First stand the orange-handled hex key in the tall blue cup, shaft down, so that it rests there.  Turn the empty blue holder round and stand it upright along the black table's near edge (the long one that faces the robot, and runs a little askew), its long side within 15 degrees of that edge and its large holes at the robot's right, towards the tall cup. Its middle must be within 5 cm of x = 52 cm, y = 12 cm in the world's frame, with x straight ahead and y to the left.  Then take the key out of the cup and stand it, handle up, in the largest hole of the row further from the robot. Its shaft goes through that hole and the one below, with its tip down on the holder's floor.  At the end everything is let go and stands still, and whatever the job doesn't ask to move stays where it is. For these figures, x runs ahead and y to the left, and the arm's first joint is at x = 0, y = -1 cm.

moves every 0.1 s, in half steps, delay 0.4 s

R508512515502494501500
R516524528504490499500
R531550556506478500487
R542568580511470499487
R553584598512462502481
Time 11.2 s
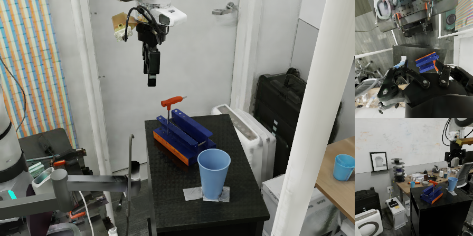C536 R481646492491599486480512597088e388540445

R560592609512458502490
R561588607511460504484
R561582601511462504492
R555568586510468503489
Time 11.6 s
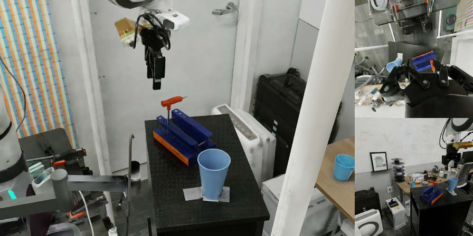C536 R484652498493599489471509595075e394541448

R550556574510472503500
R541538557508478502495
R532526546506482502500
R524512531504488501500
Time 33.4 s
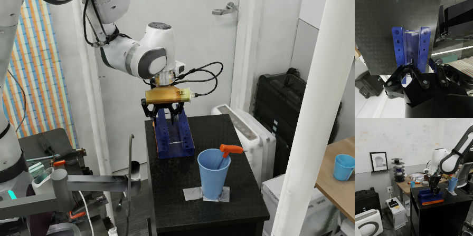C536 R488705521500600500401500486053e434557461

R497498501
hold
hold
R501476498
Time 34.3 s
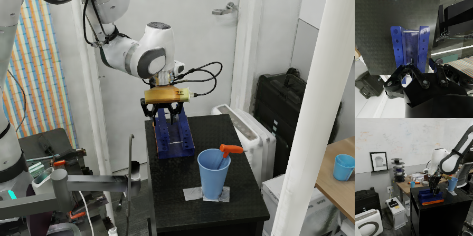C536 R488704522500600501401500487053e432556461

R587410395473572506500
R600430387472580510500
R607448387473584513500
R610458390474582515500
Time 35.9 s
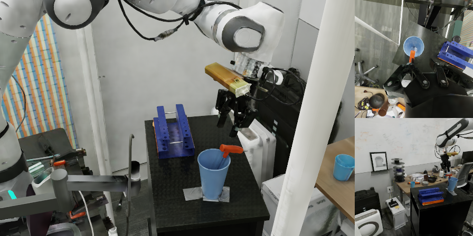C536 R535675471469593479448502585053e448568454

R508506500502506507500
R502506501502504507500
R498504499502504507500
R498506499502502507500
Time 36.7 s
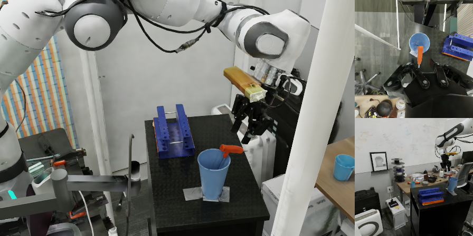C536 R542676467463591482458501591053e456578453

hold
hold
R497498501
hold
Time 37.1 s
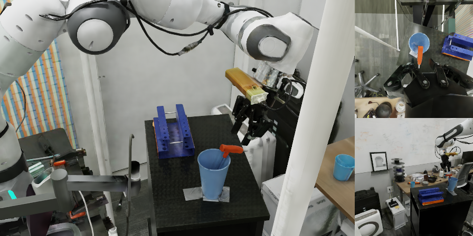C536 R542677467461590483459500591053e457580453

hold
hold
hold
hold
hold
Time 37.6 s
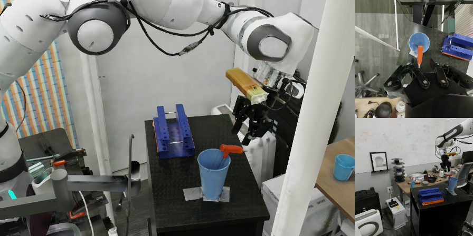C536 R542677467461590483459500591053e457580453

hold
hold
hold
hold
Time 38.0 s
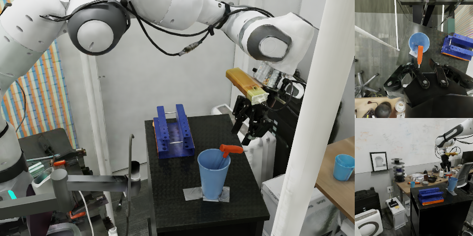C536 R542677467461590483459499591053e457580453

hold
hold
hold
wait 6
R497516497
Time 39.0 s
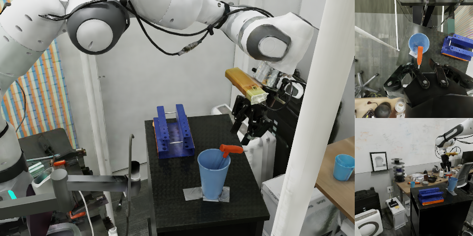C536 R542677467460590483459499591053e457580453

R490532493498502499500
R482546490
R477554487498504499500
R479546487
R483536488496506499500
R490518493497506497493
R495506496497504497493
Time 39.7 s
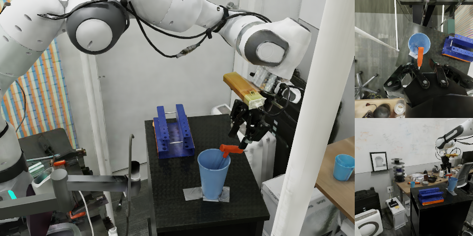C536 R540681466460590483459499591053e457580453

R499500497497504497489
R501498498497504497494
R503498499497504497460
R504500499497504497460
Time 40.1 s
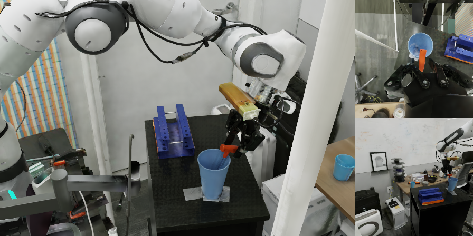C536 R537687465459590484459498591049e457579452

R499480496500502492463
R494462494502502486472
R482428490507502477481
R473400487511502472481
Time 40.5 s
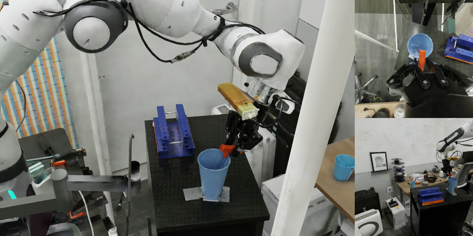C536 R537686465460590484460499592032e456578452

R460376488514500469481
R452362491516500467490
R446354498518498468490
R447350502518498470490
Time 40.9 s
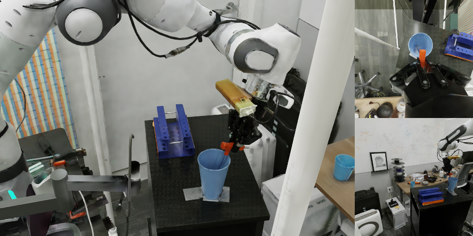C536 R538682464467593485461501592019e451572451

R443360520517496472490
R444370537517496474490
R440418578513496479490
R438462611509496486490
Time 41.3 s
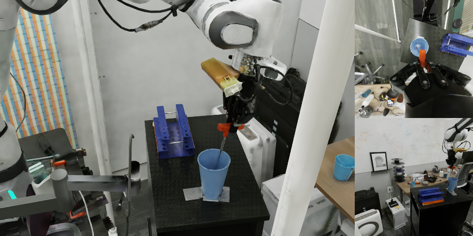C536 R535662463483598491462502593019e435556447

R439502634507496492490
R445526644506498495490
R456544629505500497490
R466554611
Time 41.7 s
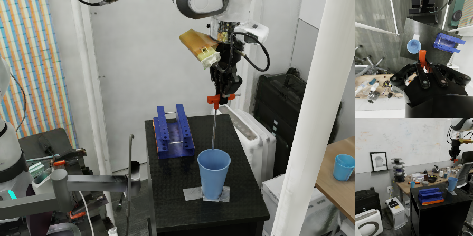C536 R527644468496600497462501592019e417546446

R479558579
R492560560
R504552541
R509542530
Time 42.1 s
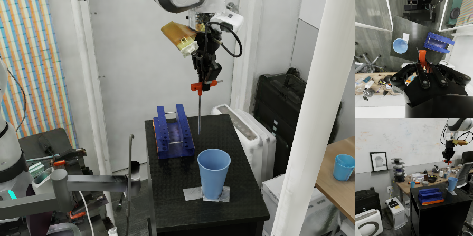C536 R518648488499600498460501592018e411544449

R514526521
R516512517
R516504515
R516500515
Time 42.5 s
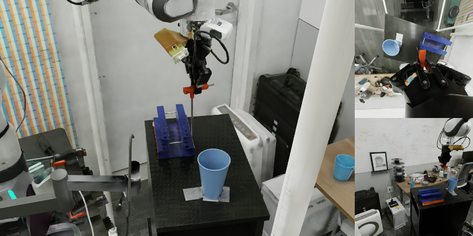C536 R514656496499600499461501592018e412544451

R516500515
R515500513
R513500510
R513500506
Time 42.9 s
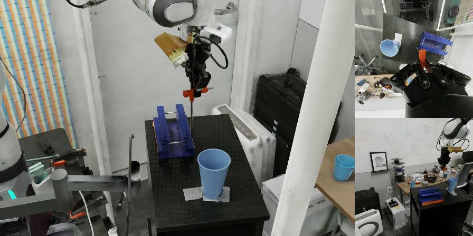C536 R514658496499600499461500592018e414545451

R508500502
hold
hold
R495498496
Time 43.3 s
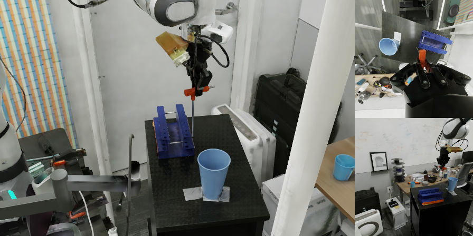C536 R515658498500600500461500592018e415545451

R495498496
R495498496
R495498496
R495496496
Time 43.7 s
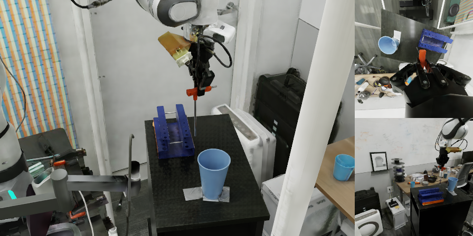C536 R516659498500600500461500592018e416546452

R497496497
R497496497
R499496497
R499496497
R499496497
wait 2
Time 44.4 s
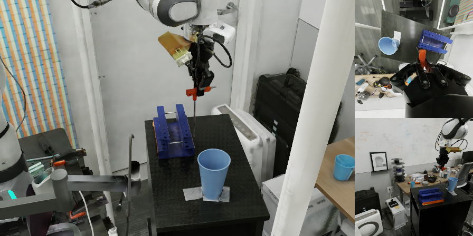C536 R516659498499600500461500592018e416546452

hold
hold
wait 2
R488504513
R477504526503500499490
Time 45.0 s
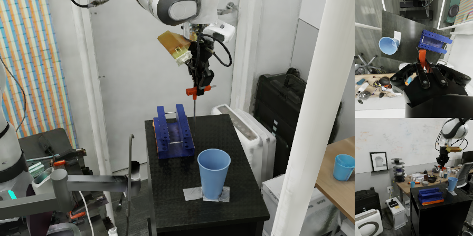C536 R516658498499600500461500592018e416546452

R469512539
R464518548
R470524541
R480530529
R493524517
R499516510
R503510509
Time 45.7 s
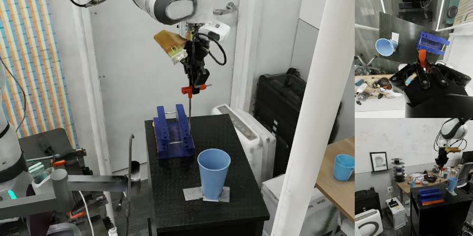C536 R512659502498600499461500592018e415546452

R505508510
R505508510
R505508510
R501508509
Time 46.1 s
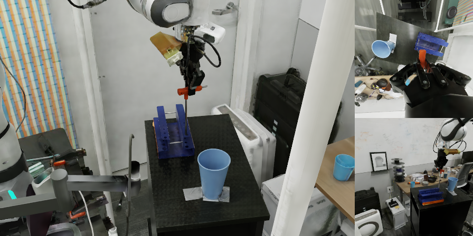C536 R510662504498600499461500592018e415546453

R500506506
R500504506
R501502504
hold
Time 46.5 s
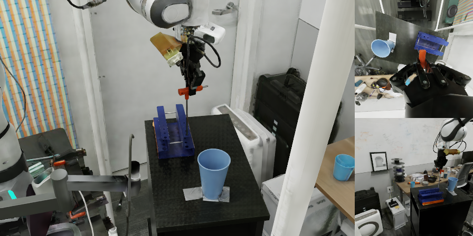C536 R510662504499600500461500592018e415546453

hold
hold
hold
hold
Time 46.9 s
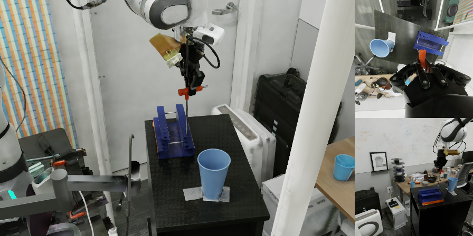C536 R510663505500600500461500592018e415546453

R501502503
hold
R501502503
hold
hold
R502500501
R502500501
R502502501
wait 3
R500502500
hold
hold
R500502500
R500504500
R500506500
R500508500
R500512500
R500516500
R499518497
R499520497
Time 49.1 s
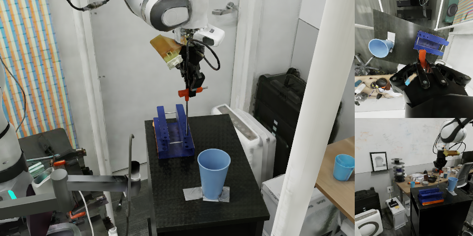C536 R510664505500600501461499592018e416546453

R499518497
R499518496
R497518495
R497516495
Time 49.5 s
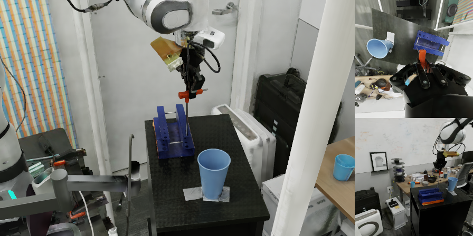C536 R510666506499600501461499592018e417546453

R498518493
R498520493
R496518492
R497520491
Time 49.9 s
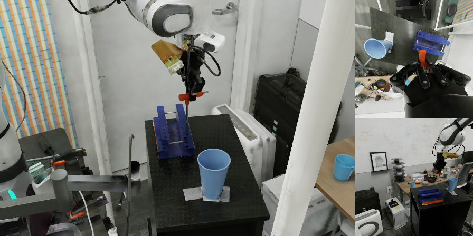C536 R511668506499600501461498592018e419547454

R497522491
R495518490
R495520490
R495520488
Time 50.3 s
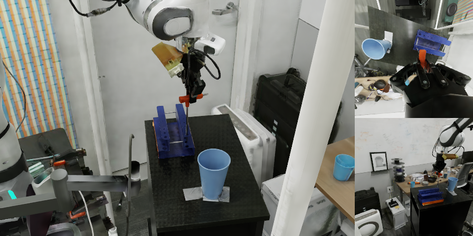C536 R511670506499600502462498592018e420548454

R495518488
R495514488
R497508489
R497506489
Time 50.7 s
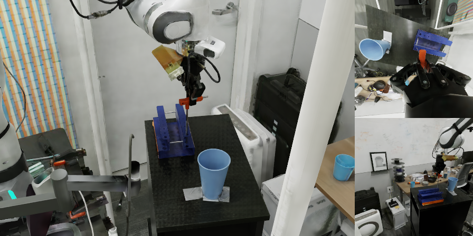C536 R511673507499600502462497592018e421548454

R497504489
R497502489
R497500491
R498498493
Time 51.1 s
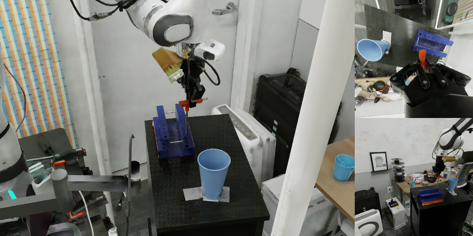C536 R511674507499600502462497592018e422549454

R497496495
R497496497
R497496497
R497496495
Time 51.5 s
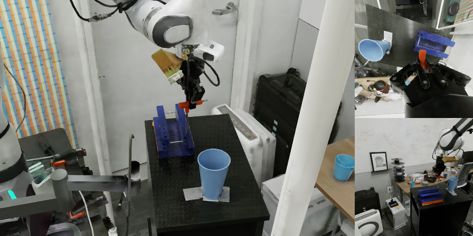C536 R511675506499600501461499592018e422549454

R497496495
R499496497
hold
hold
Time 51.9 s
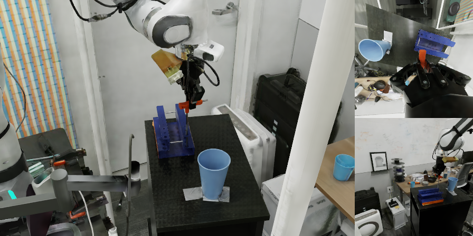C536 R511675506500600501461499592018e422549454

hold
hold
hold
R500502500
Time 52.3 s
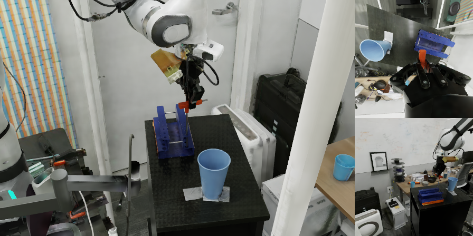C536 R510675505500600501461499592018e421548454

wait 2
R500504500
hold
R500504500
R500504500
R500506500
R500506500
R500506500
R500506500
R502506501
R502506501
R504508501
R504508501
R503512503
R503514503
R503518503
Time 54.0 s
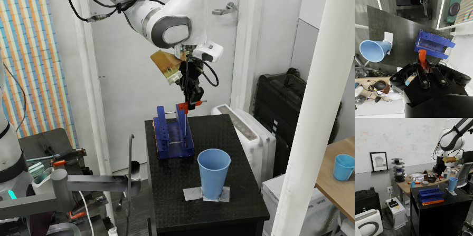C536 R510675505499600500461499592018e421548454

R505520504
R505516504
R505516506
R505516506
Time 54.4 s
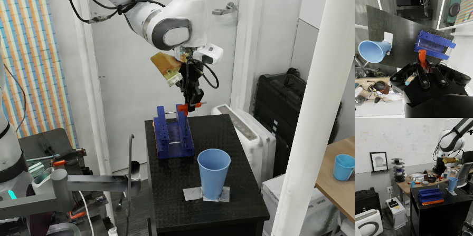C536 R510677505499600500461499592018e422549455

R505512506
R505514506
R505514506
R505512506
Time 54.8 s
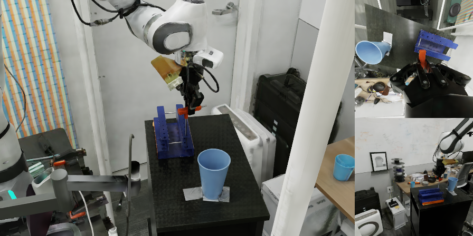C536 R510680505499600500461499592018e424550455

R504514508
R504516508
R502514507
R500500500500500500490
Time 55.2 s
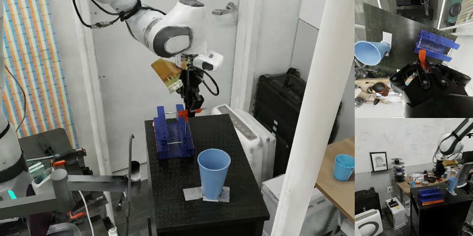C536 R510682504499600500461499592018e425550455

hold
hold
hold
R500500500500500500535
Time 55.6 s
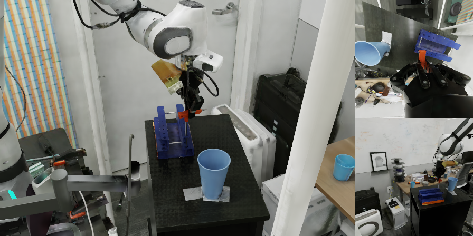C536 R510683505499600500461500592018e426551455

R500500500500500500535
R500500500500500500534
R499500502500500500526
R499500504500500500517
R499498504500500500508
hold
